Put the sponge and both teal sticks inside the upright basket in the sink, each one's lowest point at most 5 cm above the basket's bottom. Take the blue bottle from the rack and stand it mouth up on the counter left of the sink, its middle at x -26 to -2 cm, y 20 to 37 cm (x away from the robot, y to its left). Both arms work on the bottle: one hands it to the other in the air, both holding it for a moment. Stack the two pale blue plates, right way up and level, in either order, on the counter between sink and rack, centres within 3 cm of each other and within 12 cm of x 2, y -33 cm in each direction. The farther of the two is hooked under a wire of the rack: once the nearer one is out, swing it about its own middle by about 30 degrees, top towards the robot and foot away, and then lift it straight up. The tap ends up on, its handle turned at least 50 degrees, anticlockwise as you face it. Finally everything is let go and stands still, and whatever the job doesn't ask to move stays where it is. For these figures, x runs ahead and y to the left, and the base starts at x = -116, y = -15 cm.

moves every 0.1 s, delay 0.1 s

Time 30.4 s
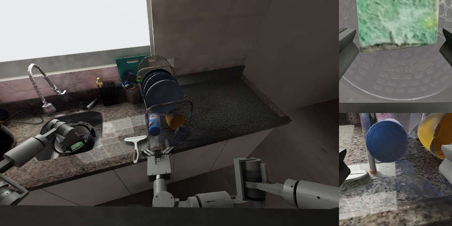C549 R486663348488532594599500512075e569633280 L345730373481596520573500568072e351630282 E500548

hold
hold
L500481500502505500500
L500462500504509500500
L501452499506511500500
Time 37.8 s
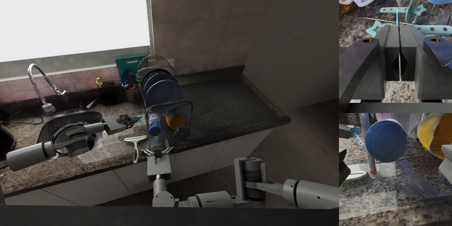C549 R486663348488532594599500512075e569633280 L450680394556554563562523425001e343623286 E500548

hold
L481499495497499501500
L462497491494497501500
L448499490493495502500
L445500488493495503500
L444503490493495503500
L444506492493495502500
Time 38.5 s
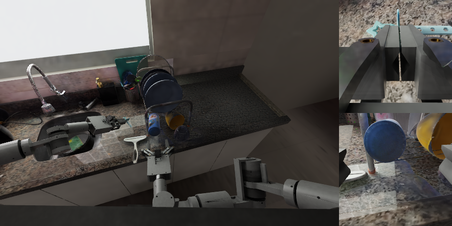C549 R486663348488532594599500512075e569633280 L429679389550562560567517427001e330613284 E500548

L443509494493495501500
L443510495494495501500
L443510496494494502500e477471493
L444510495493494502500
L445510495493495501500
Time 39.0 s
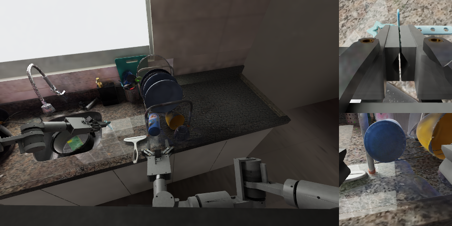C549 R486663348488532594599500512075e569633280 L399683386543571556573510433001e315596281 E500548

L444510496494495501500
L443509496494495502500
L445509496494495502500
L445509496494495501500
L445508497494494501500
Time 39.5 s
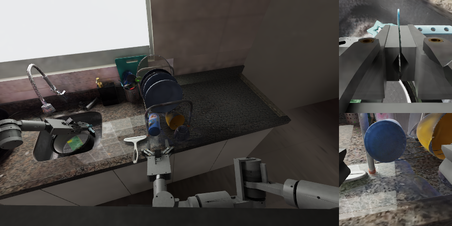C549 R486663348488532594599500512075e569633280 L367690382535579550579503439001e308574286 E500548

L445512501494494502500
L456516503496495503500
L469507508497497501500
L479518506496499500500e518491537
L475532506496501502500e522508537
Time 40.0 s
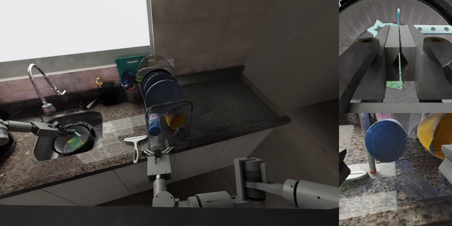C549 R486663348488532594599500512075e569633280 L345700380529585544585498447001e313563301 E500548

L483537510497502503500
L492542507496502503500
L494542504496501502500
L495537503497501502500
L498522500
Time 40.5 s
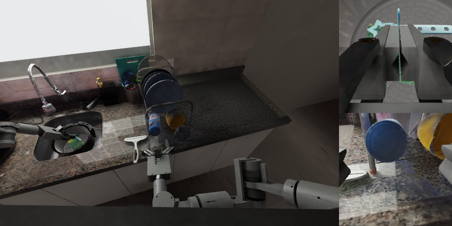C549 R486663348489532594599500512075e569633279 L338718384526589538584499446001e323572315 E500548

L501506499
L500500500500500500533
L500500500500500500533
L499501500500500500525
L499501500500500500506
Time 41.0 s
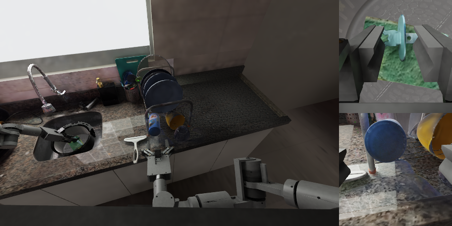C549 R486663348488532594599500512075e569633279 L338722384525589537583500445032e326575316 E500548

hold
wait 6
L508483499501502499500
L516466497502503497500
L521457499503503496500
L525454498503503496500
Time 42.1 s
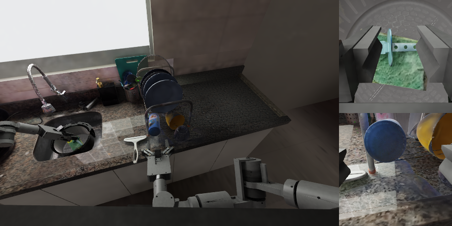C549 R486663348488532594599500512075e569633280 L343712383529588538582498443032e322569314 E500548

L534460499504505495500
L541468500506506494500
L548476500507506493500
L550483499506505492500
L550486498506505492500
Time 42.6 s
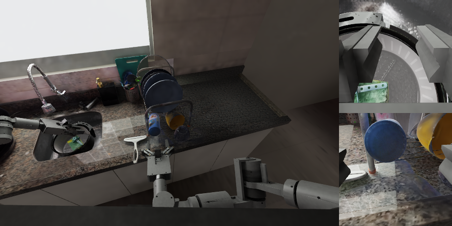C549 R486663348488532594599500512075e569633280 L365694383542580543575496434032e315560306 E500548

L551486498506506492500e496517489
L551488499506506492500e499520492
L550491498506506493500
L553491503506506492500
L554493504506506492500
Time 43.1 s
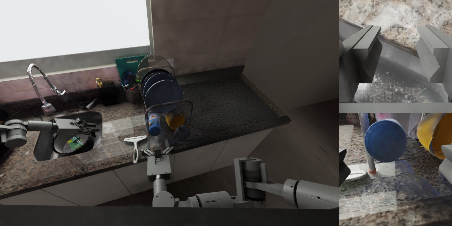C549 R486663348488532594599500512075e569633280 L396686383560565546564494424032e316570304 E500548

L556494507507506492500
L553497508507506492500
L553499511506507492500
L553501512506507492500
L554501513507507492500e529534513
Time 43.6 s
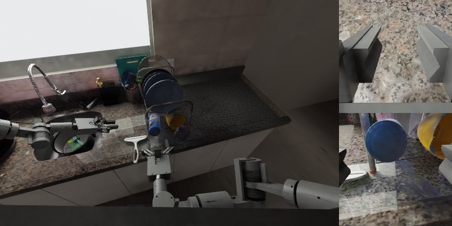C549 R486663348488532594599500512075e569633280 L424684389574549545555495416032e327584311 E500548

L555501513507507492500e533536512
L552503514506506494500
L549504514504505495500
L542504515502502497500
L533505514
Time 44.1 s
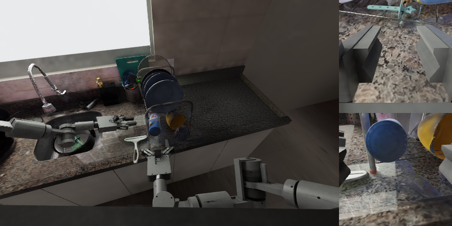C549 R486663348489532594599500512075e569633279 L450686396583537542546497411032e343597319 E500548

L518503507
L505501503
hold
hold
hold
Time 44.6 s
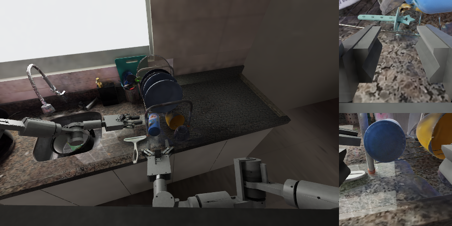C549 R486663348489532594599500512075e569633280 L454687399583537542546498411032e350599321 E500548

hold
L508498505500501500495
L515496511500501500495
L519496513501501500495
L519497513501501500491
L516501509500501500495
L513504507500501500491
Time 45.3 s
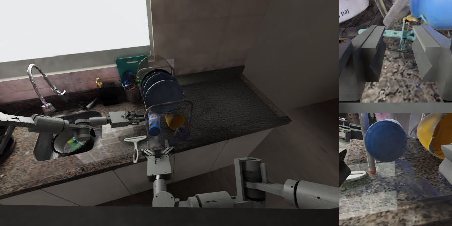C549 R486663348489532594599500512075e569633279 L462686405583537541546497411020e356600325 E500548

L507503503500501500493
L502500501500500500495
L501501500
L500501500
hold
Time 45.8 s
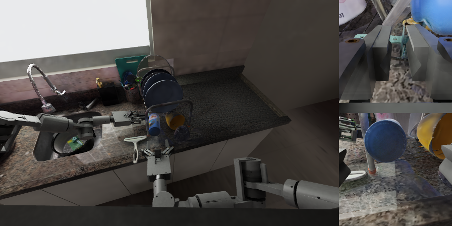C549 R486663348489532594599500512075e569633280 L464687406583537541545497411014e360601326 E500548

hold
L503503500
L504505501
L505505501
L505506501
L503503501
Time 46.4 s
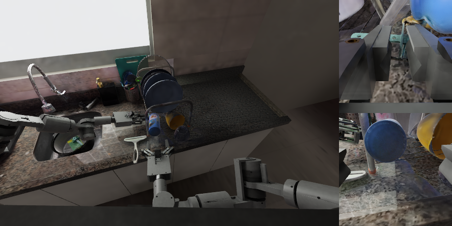C549 R486663348489532594599500512075e569633280 L466688406583537541545498411014e361602326 E500548

hold
L500500500500500500495
L500501500500500500495
L500501500500500500494
L500500500500500500495
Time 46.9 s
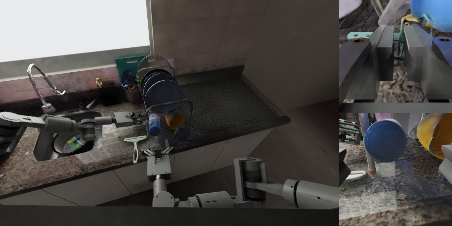C549 R486663348489532594599500512075e569633280 L466689406583537541545498411008e363602326 E500548

L500500500500500500495
hold
hold
hold
hold
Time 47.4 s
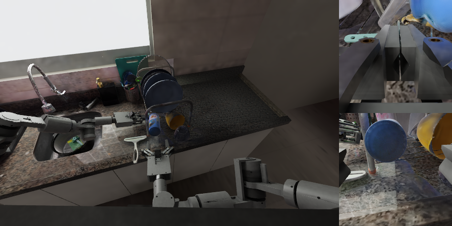C549 R486663348489532594599500512075e569633280 L466689406583537541545498411001e363602326 E500548

hold
hold
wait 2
L494497498
L488492497
L479490494
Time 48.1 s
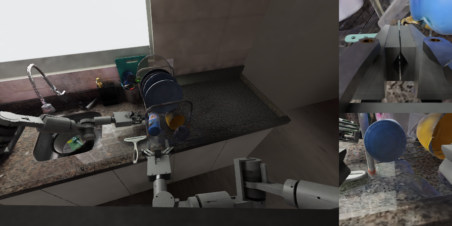C549 R486663348489532594599500512075e569633279 L464687406583537541545497411001e359601326 E500548

L473489491
L472490491
L474490491
L485495495
L495499499
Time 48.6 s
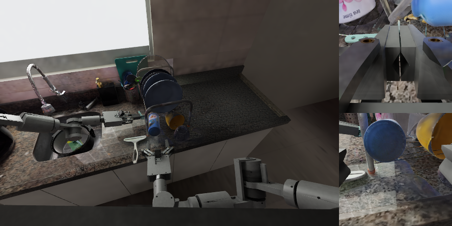C549 R486663348488532594599500512075e569633280 L451682402583537541546497411001e347595323 E500548

hold
hold
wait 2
R498502504 L481498494498498502500
R497504509 L462495489496495505500
R496504511e500502494 L448495488494493507500
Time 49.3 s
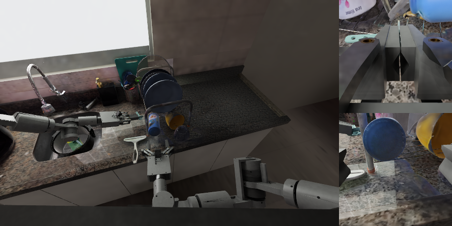C549 R486664348489533594599500512075e569633280 L447681399582540542547497412001e342592321 E500548

R496505510e501503493 L443495488493493508500
R497506509 L443499486494493508500
R496505510 L443504486495493508500e468481474
R495504511e498499503 L444508486494493507500
R496504511e499500501 L444510486494494507500
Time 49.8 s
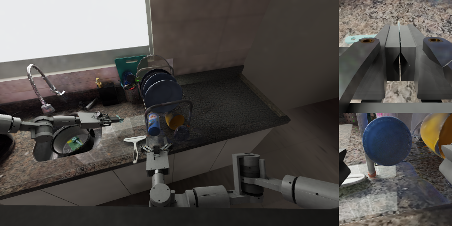C549 R484667355489533594599500512075e567632284 L415680391568557546559494420001e321579308 E500548

R496506510e499494502 L445511486495494507500
R496506511e500486501 L444510486495493507500e486480480
R496505511e501481498 L445511486495493507500e490478484
R496504510e501488497 L444510486495494508500e490478486
R498504505e503490490 L444509487494493507500e493477488
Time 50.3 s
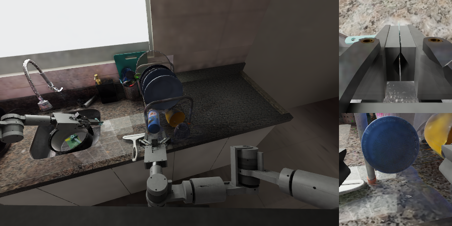C548 R480658359489532594599500511075e562623286 L384674383554570547569495428001e308558298 E500548

R500502502e504488489 L445510486495494507500e495477490
Re504487491 L445508486495494507500
Re504488490 L446507486495494507500
Re503489492 L447513488495494507500
Re503489493 L451517489495494507500
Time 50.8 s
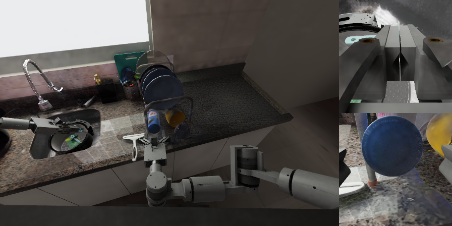C548 R479658360489532594599500512075e562623287 L355681375539581545578497437001e305551294 E500548

Re504490491 L461526493495496506500
Re503489492 L470535496495497505500
Re503489493 L479540499496498504500
Re504490490 L486543500496498503500
Re503489492 L490540500496498502500
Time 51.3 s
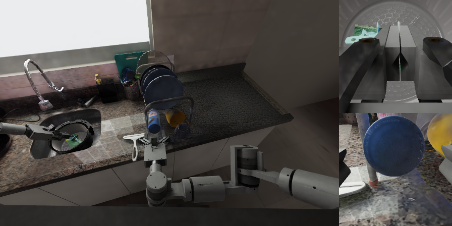C548 R480658360489532594599500511075e562623287 L339699374528587540581500442001e308556299 E500548

Re503489493 L492537501496499502500
Re503489492 L497521501
Re503489492 L501505501
Re503488492 L500500501501500500533
Re503488492 L500500500500500500533
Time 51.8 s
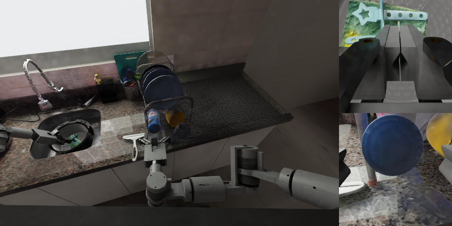C548 R480658360489532594599500511075e562623287 L337708374526589537582500443004e313563304 E500548

Re503487495 L500501499500500499525e504501499
Re502486497 L500501500500500500506
Re502486497 L499501498e505500500
Re502486497 Le505500501
Re502486497 Le505500501
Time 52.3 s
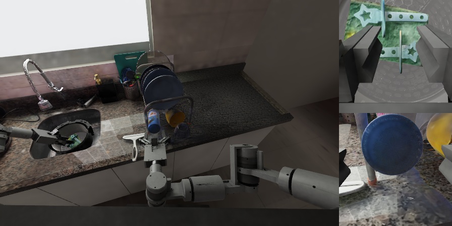C548 R480658359489532594599500511075e562622288 L336708374526589538582500443032e312564303 E500548

Re502486497 Le505500501
Re502486496 Le506500502
Re503487495 Le506499502
Re503487495 Le506499502
R498501509499499501500 L505483497500498495500
R496503518 L510465494500496490500
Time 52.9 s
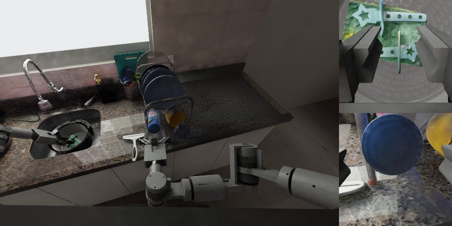C548 R479658360489533594599500512075e562622288 L337707374527589537583498444032e311562302 E500548

R496505522e500503493 L514454493500495488500
R496506521e499506486 L517451490500495487500
R499508520 L524457487500494485507
R498507520 L531463485499494484507
R498503511 L535470484499494484513
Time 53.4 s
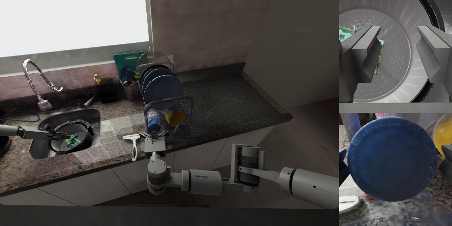C548 R478662372488533594599501512075e562623287 L350683367547579540584474453037e305549293 E500548

R499500502e499505487 L538474483500493484510
R499500500500500500492e500505486 L538476481499492483514
R501501500500500500492 L539476480498493483509
R500500500500500500485 L538476481499493484513
R500500500500500500485 L539476482499494484509
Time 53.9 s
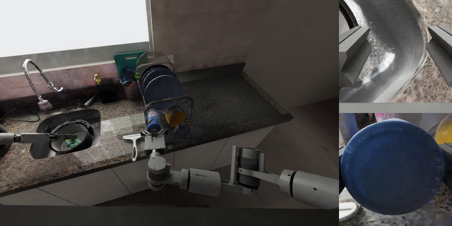C548 R477662373488533594599501512064e562623285 L372669357563562546577448464054e303546289 E500548

R500500499500500500485 L538478481499493484512
R500500500500500500485 L538478481499493484508
R500500500500500500485 L538480480498493484510
R500500500500500500492 L538480479499493484507e500517497
R500500500500500500492 L538482478499493483507e500523496
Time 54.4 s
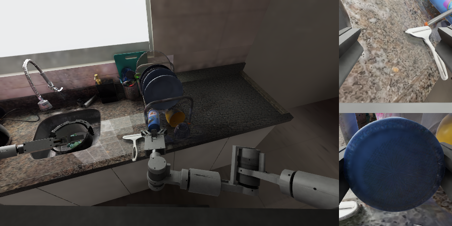C548 R478662373488533594599501512060e562623285 L391657348572544554564428472067e303549288 E500548

R500500500500500500492 L537486474498493484505
L538486475498494484500
L538485476498493483500
L538486476499493483500
L539487475499493483500e510549486
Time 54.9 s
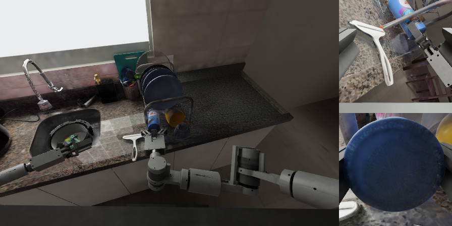C548 R477662373488533594599501512060e562623285 L413647335575519563539410481071e306569287 E500548

L538487475498494484500e511551479
L537488473498494484500
L535489481499494486500
L531491489499495489500
L527495504499498493500e514527489
